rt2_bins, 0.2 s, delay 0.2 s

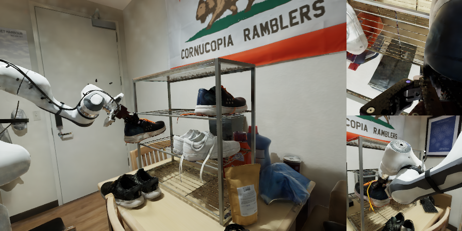R 623 187 356, 71 -29 -64, 7 94 -34, 7. Camera 110 -657 514, 67 73 -12, 73 -68 -6

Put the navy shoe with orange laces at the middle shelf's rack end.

0 134 125 122 126 128 127 255
